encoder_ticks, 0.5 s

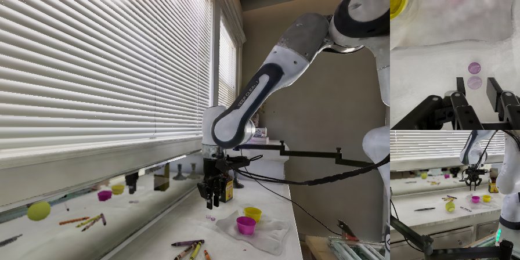R joints 9 9 -26 -136 4 145 19, 487 -155 56, 0 -2 -100, 62 79 -2, 31. Camera 425 517 330, 19 -98 -2, -98 -19 1
2147,2152,1756,505,2096,3697,2262,31

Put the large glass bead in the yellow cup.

2129,2193,1770,550,2138,3682,2180,32
